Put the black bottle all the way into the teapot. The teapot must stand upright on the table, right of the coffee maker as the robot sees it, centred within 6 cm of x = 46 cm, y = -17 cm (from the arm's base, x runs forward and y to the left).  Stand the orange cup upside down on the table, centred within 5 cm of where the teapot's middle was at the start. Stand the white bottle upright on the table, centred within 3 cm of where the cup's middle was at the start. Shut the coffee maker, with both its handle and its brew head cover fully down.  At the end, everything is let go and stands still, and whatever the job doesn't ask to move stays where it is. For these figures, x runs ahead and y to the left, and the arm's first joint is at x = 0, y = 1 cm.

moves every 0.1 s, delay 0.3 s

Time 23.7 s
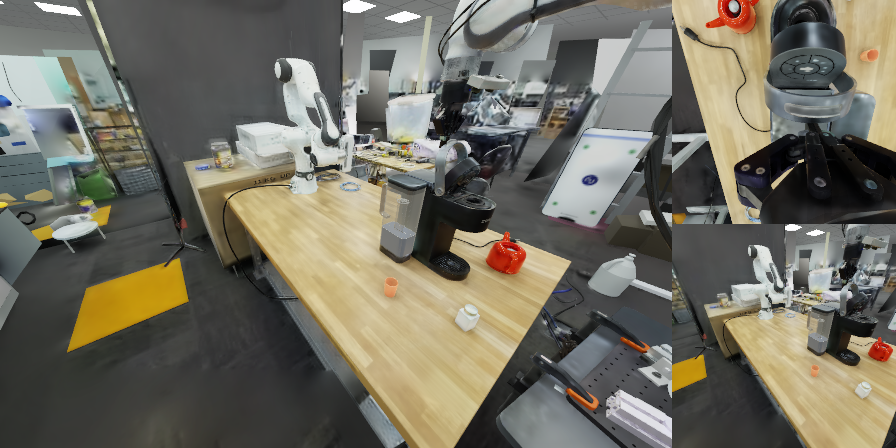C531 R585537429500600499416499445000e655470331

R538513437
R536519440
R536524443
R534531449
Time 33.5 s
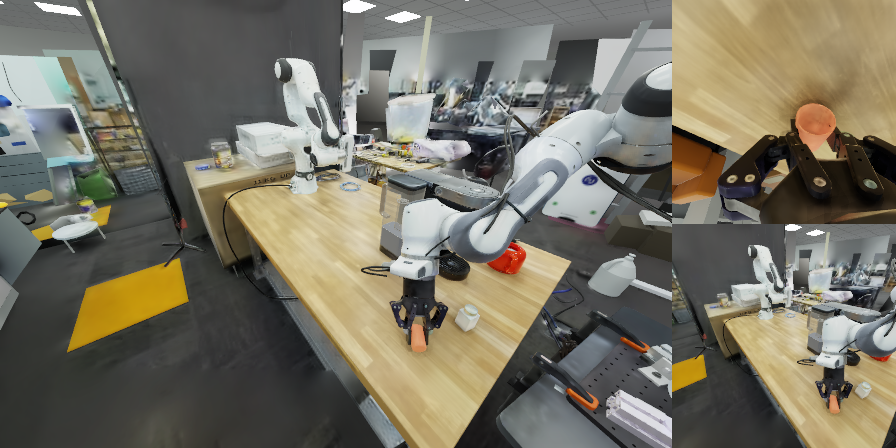C531 R551636330499588453600500498038e652514364

R501496495497496500529
R501496495497496500521
R501494497507497500512
R500492499518498500500
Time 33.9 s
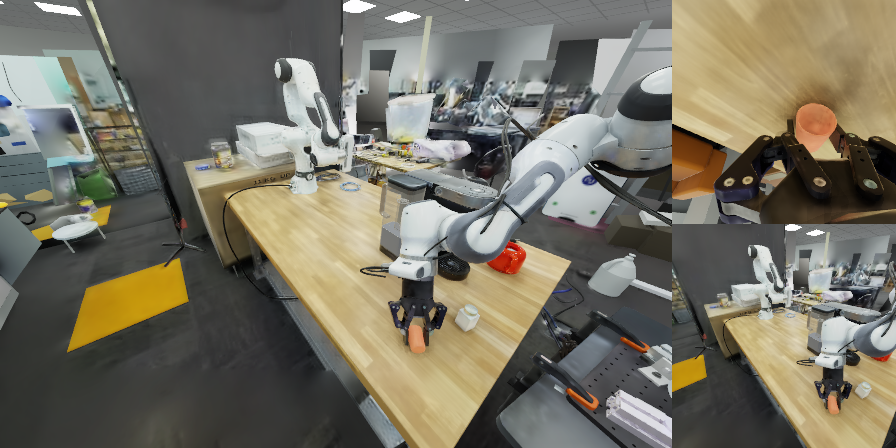C531 R551636330499588452600500498046e653515364

R501491501530499500500
R504490503539500499500
R509489505544500498500
R511488508547501499500
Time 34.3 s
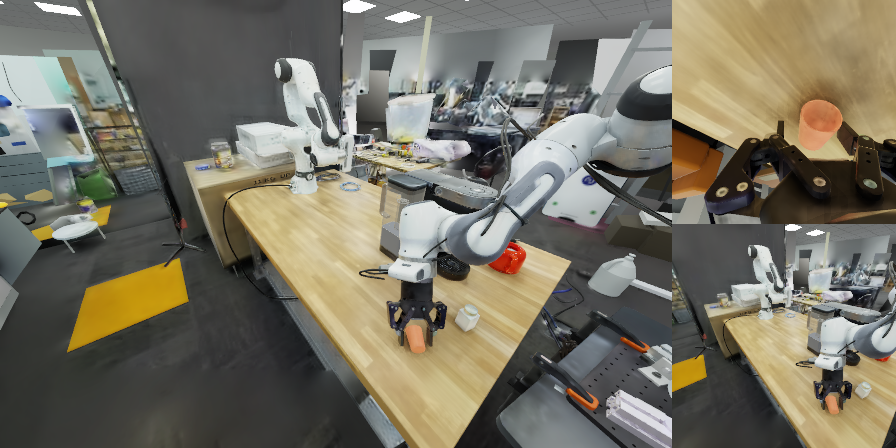C531 R550636328499589455600501501067e650513363

R511486511548501500500
R509485512547501502500
R508485511545501503500
R508487511544501504500
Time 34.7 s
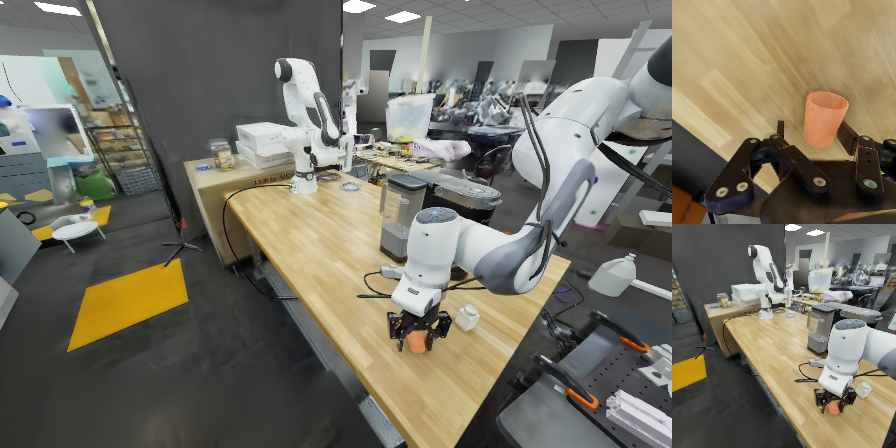C531 R549637327501599486600499502067e639500354

R508490511544501504500
R507493509543501504500
R505495507538501505500
R502497506534500505500
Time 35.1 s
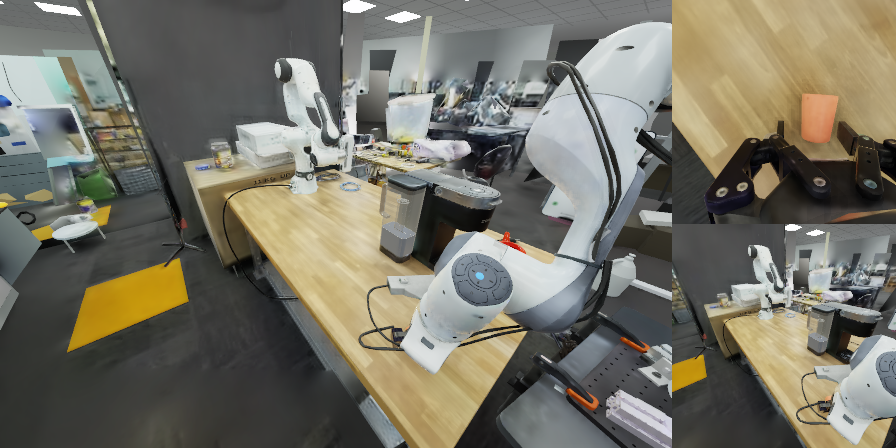C531 R550636329502593536600497503067e621487333

R500500506522500505500
R498503506512500505500
R498505508504501504500
R499504510501501504500
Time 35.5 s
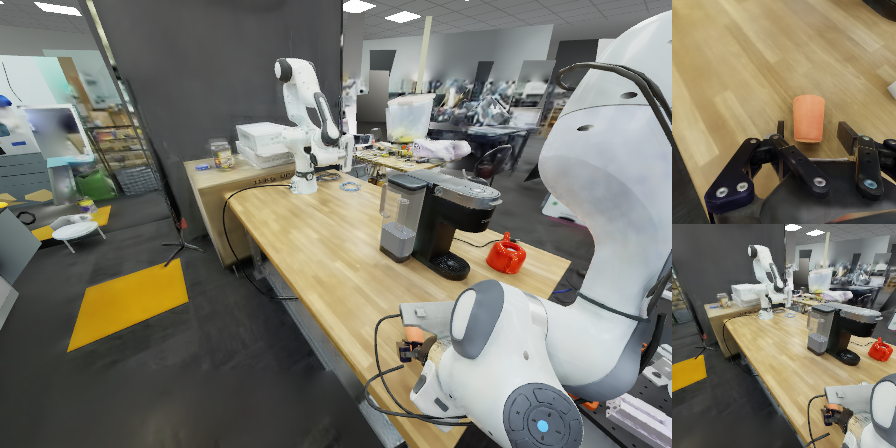C531 R552634329501572569600496502067e610488319

R499504508501501504500
R500504505500500504500
R501504502
R503504500
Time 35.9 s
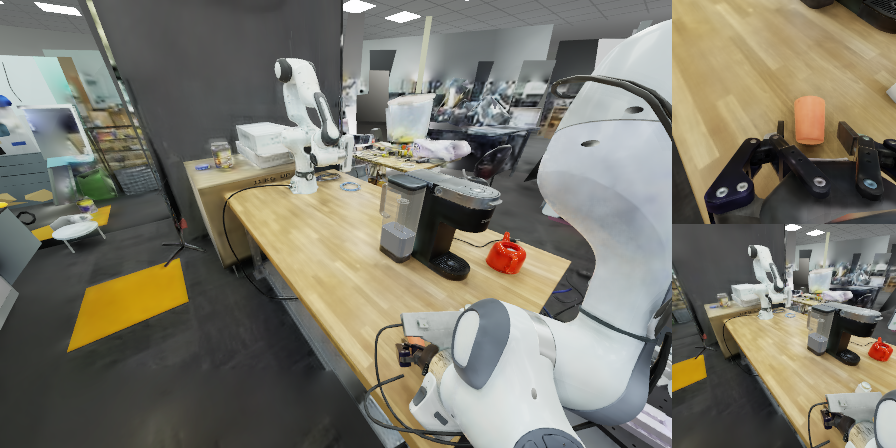C531 R551634330501567574600497501067e607490316

R503502499
R503501498
R502499497
R501499497
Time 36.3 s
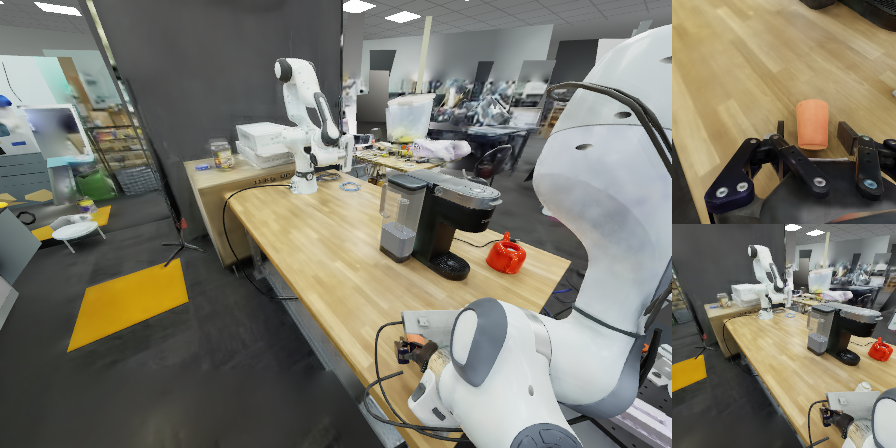C531 R551635331499567575600500501067e607491317

R500498498
R499498499
R499498500
R500497500
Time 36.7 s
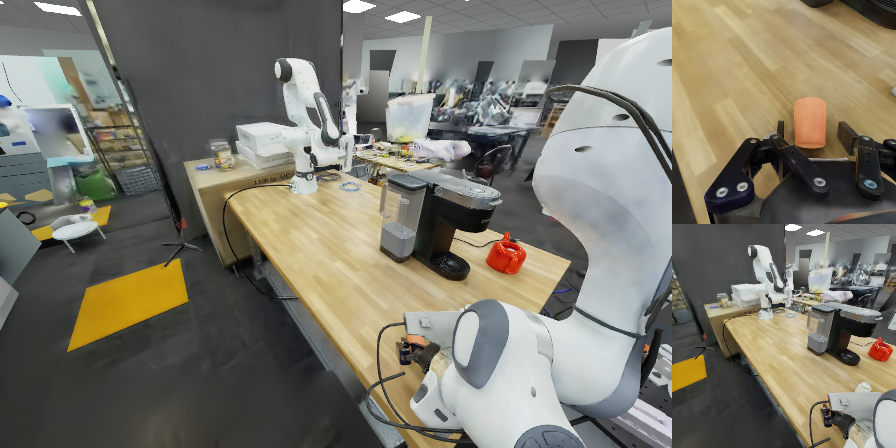C531 R551635331499567574600500501067e607491317

R500497501
R500497501
R500497501
hold
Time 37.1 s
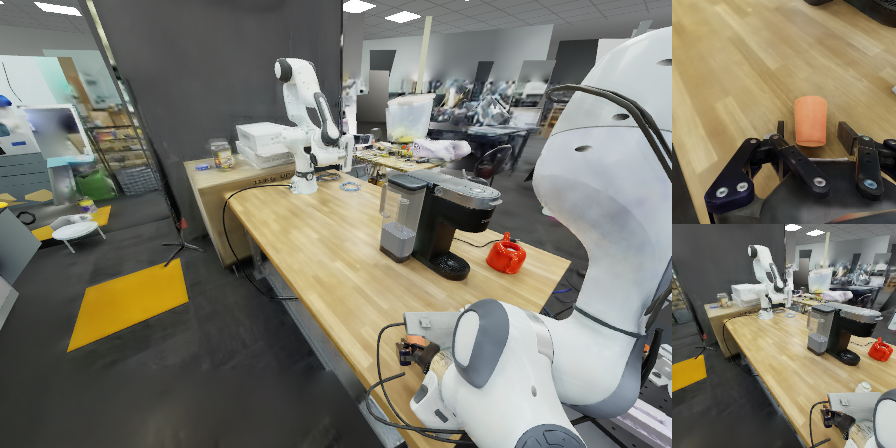C531 R551635331499567574600500501067e607491318

hold
hold
hold
hold
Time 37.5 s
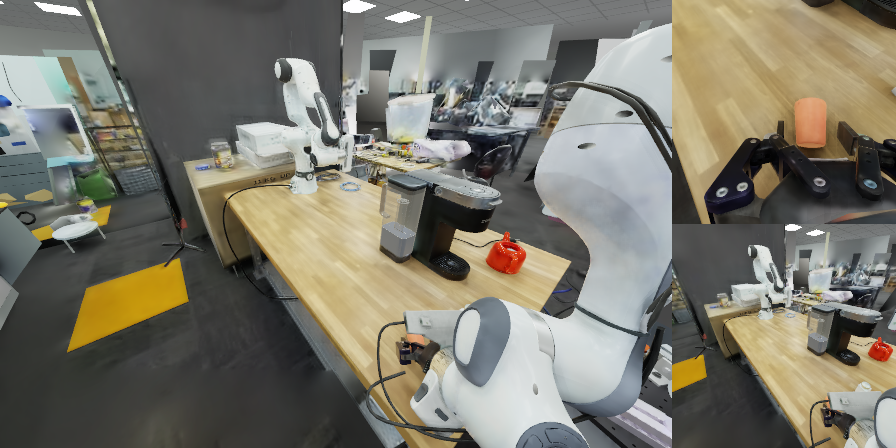C531 R551635331499567574600501501067e607490317

hold
R500502502500503499500
R499503504500506499500
R499502504500506499460
R499503503500505499460
R500503501500504499460
R502504500500504498460
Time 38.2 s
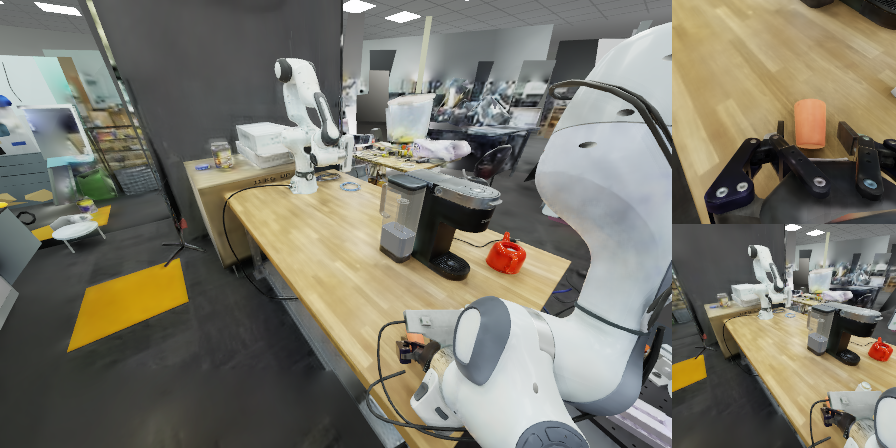C531 R551634331499567574600501501067e608490317

R502504500500504498460
R502504500500504498465
R501504500500503498465
R500504500501502498465
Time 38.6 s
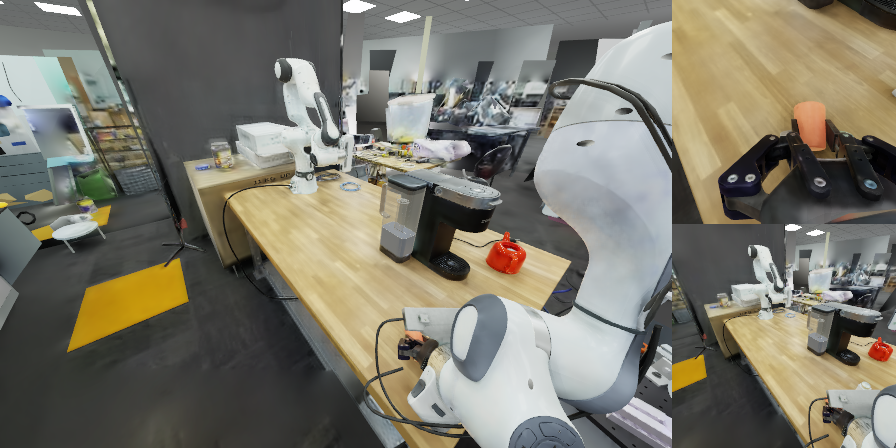C531 R551634332500567574600501499036e608490318

R500492498491500499490
R500479496481500500490
R502475489469500501490
R505471484462499503490
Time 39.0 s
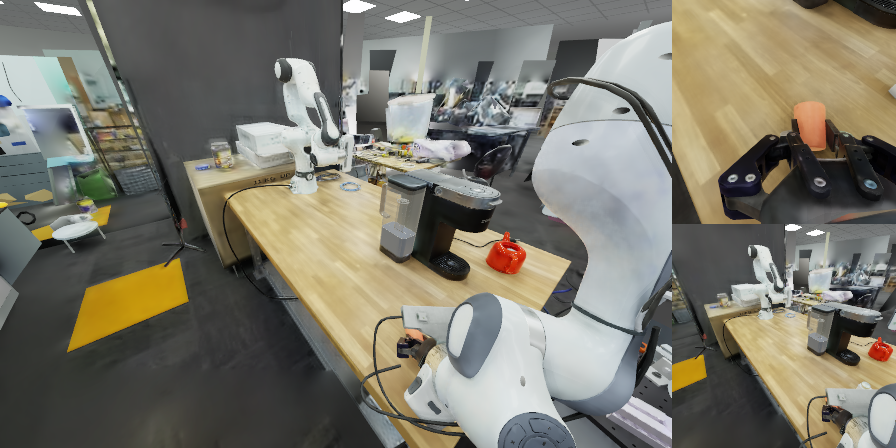C531 R551634332502568574600500496036e608490318

R510474480461499504490
R515481475461499505490
R516487469461498505490
R516492464460498504490
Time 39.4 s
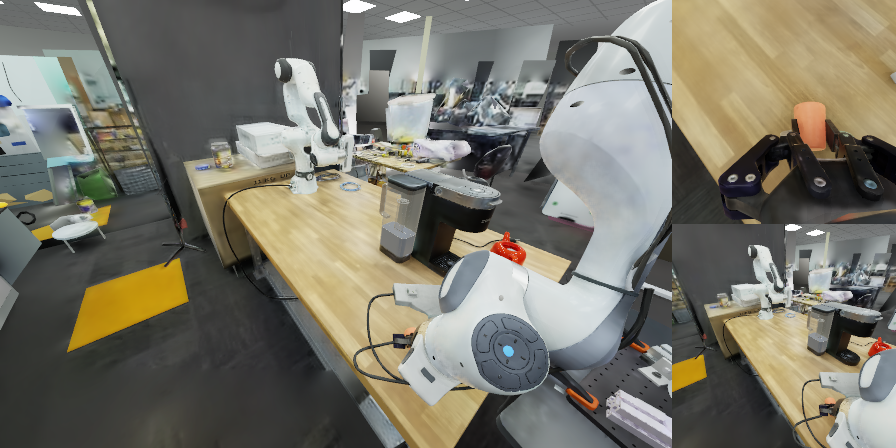C531 R549630328504587549600499494036e617484324

R514493462460498504490
R512495461459499505490
R509497459458499506490
R506498458457500507490
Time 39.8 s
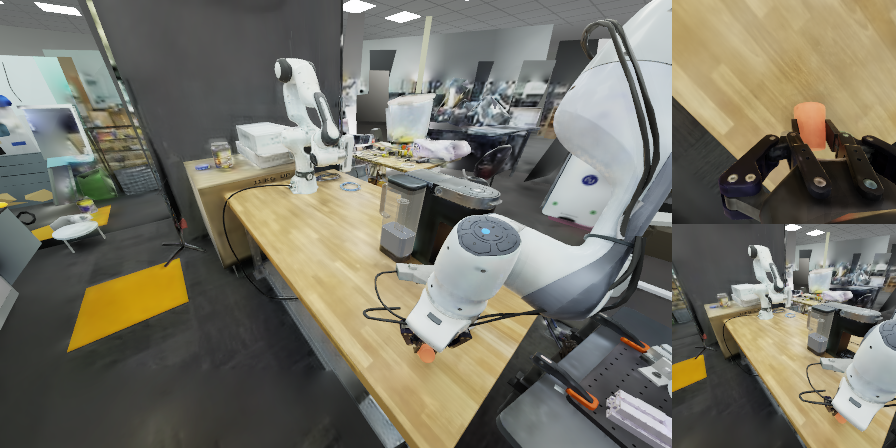C531 R552627320502599510600499493036e631481334

R504498457456500507490
R503497456455500507490
R500505463458500506490
R495512471461500507490
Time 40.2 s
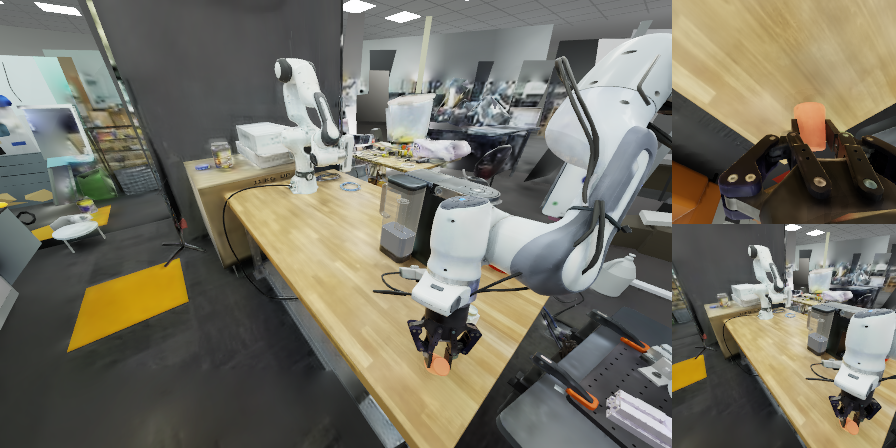C531 R556626311500596471600498492036e644490349

R492515481473500506490
R492516488483500505490
R494510492492499503490
R497503495497498501490
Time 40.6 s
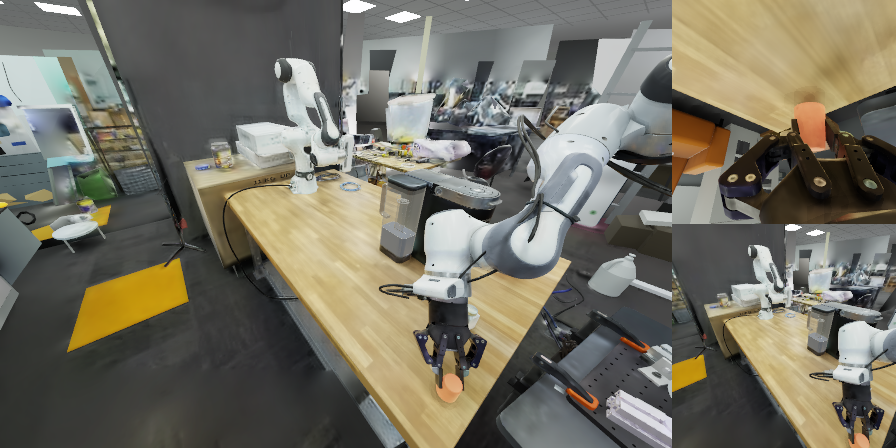C531 R558629303496577436600498491036e655510363

R501501499501497501535
R502500500502497500535
R503500501502497500535
R503501501502497500527
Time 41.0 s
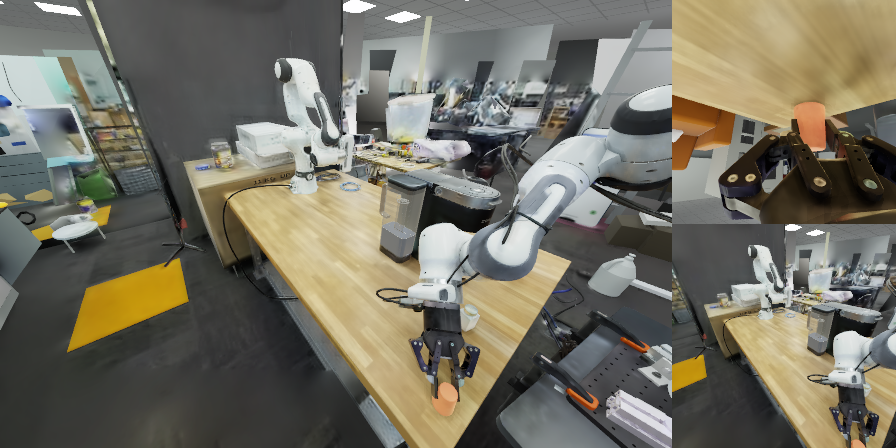C531 R556632300492568427599500489036e658523367

R503487507502497500518
R503472513502498500509
R513457529507494500500
R525448545512491500500
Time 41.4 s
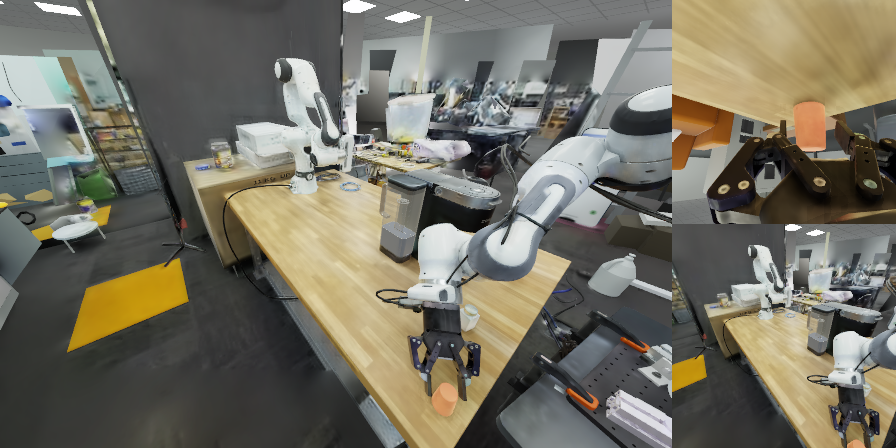C531 R556632299493568427600500491066e658522367

R543457560521485501492
R558469568528480501492
R568482571533477501493
R572489571536476502500
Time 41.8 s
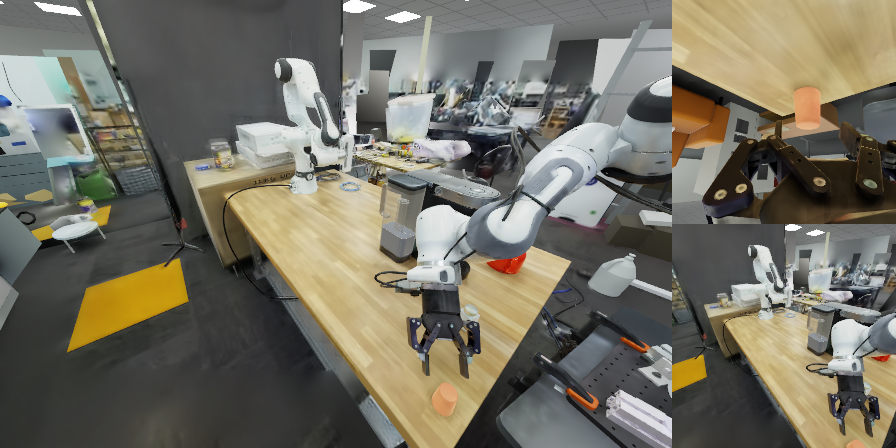C531 R557621307496571430600502497069e662516365

R572492570536477503500
R572493569536478504500
R561503555529482504500
R547512540523487504500
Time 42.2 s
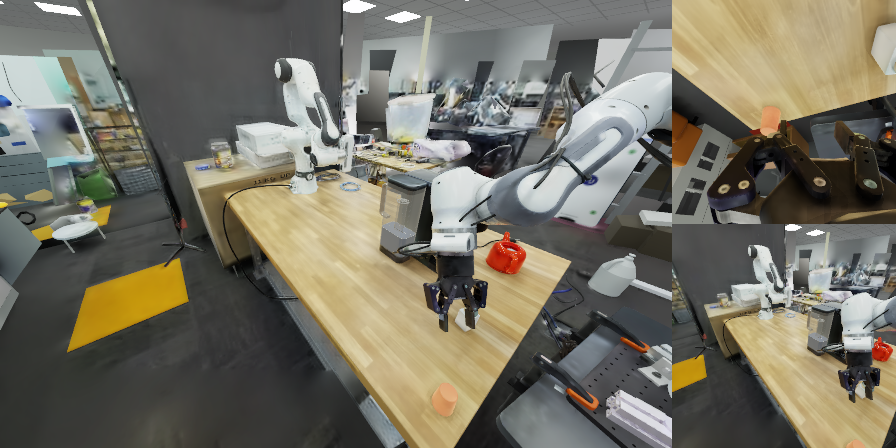C531 R571614328505588452598505519061e672498358

R529513521514492502500
R515509509509495502500
R506505504506498502500
R503503504505499502500
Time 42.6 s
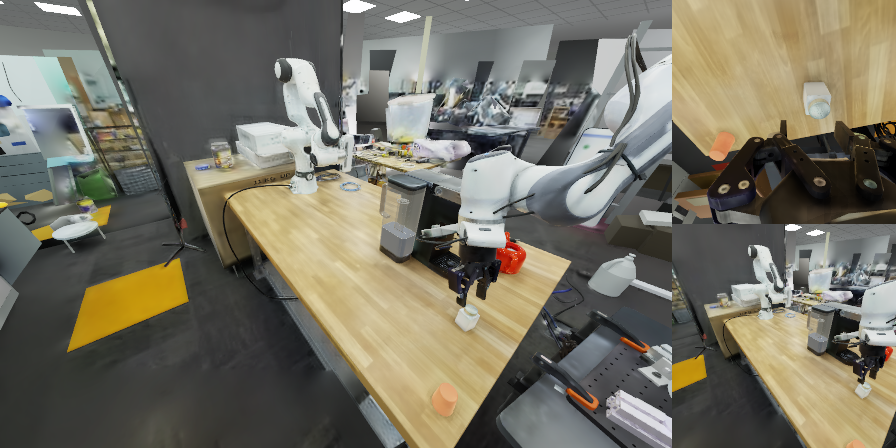C531 R586615344508597477593501536061e680485349

R503502504504499502500
R503502504504500502500
R503502503503500501500
R504501502
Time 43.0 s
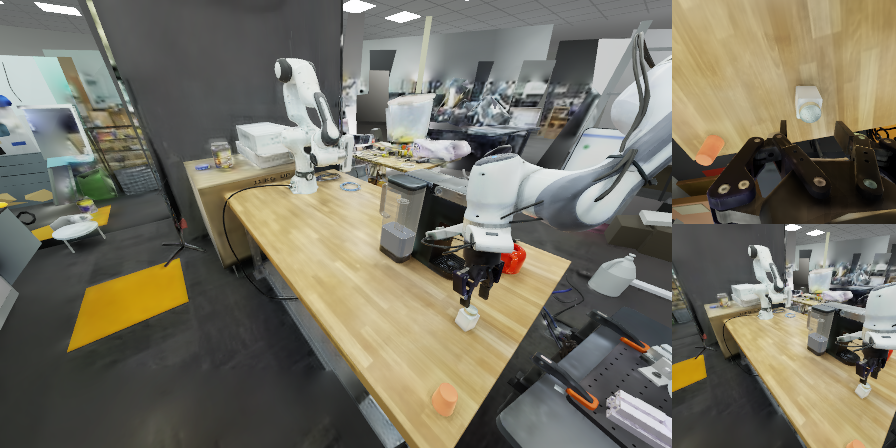C531 R588616345508598481592500539061e680483347

R503501501
hold
hold
hold
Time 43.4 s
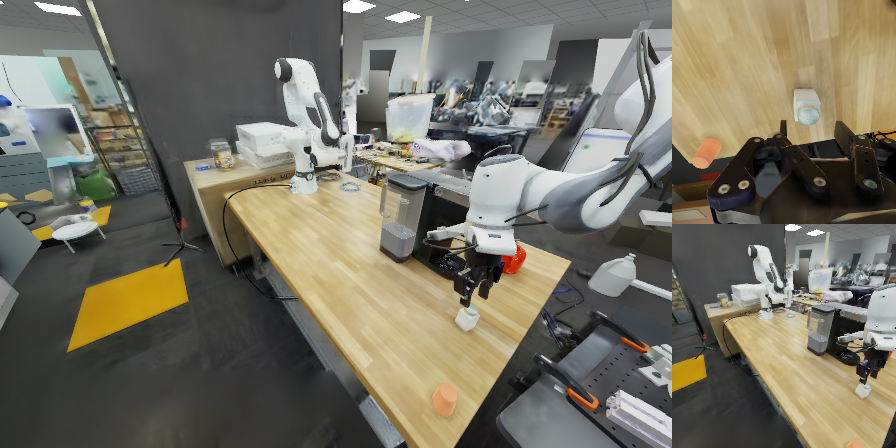C531 R589616346507598484592500540061e679481346

R498500499
R498500499
R498500499
R498500499
R498500499
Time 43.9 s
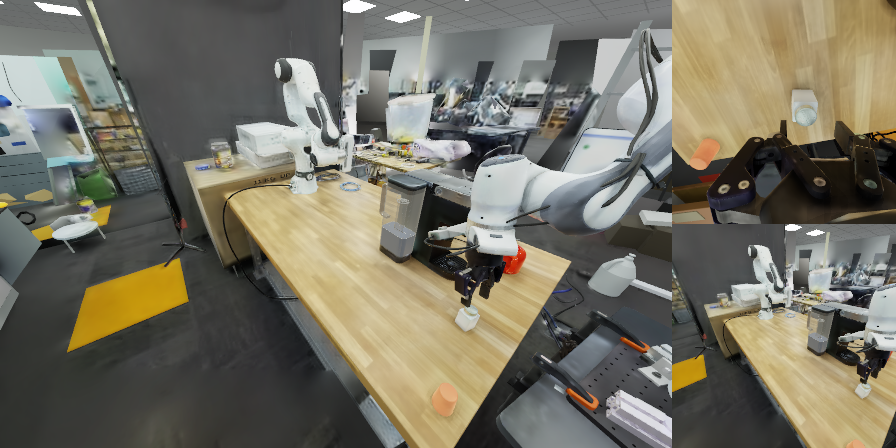C531 R590616346507599484592500539061e680481345

R498500499
R498512497
R499524496
R499534495
R498538494
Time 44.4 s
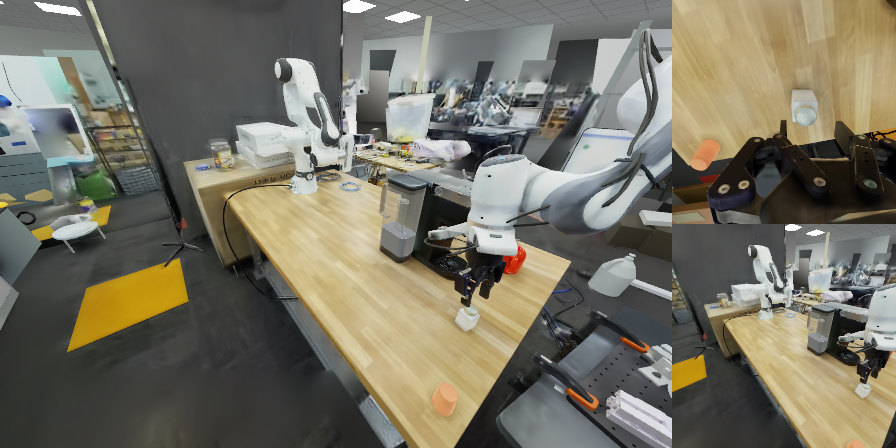C531 R590617346507599484592500539061e679481346

R497536496
R495534499
R494523501499501501460
R494514502499501501460
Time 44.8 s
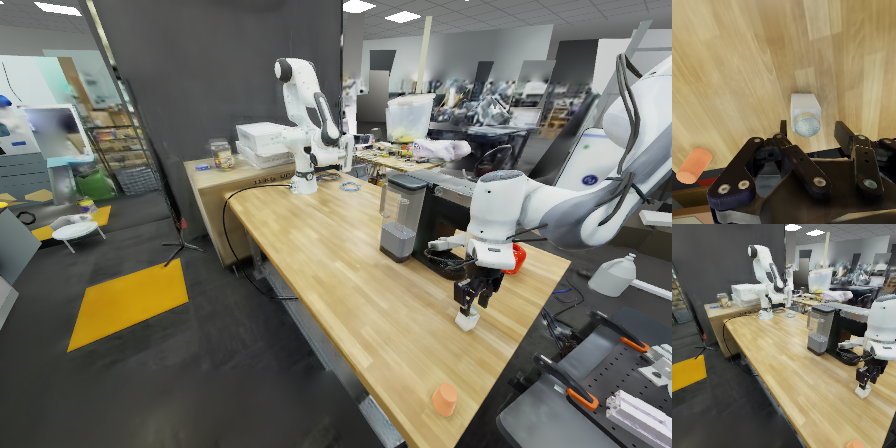C531 R591625345507599485592499539061e676484349

R494506502499500500460
R495503503500500500460
R496502503500500500462
R497502502500500500467
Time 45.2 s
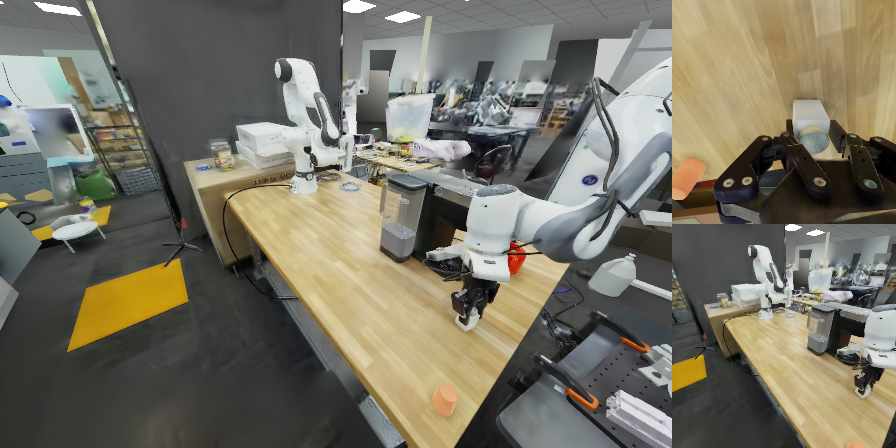C531 R591632344506598484592500538048e673488352

R495488503500500500467
R493474504500500500467
R474470515
R459471526
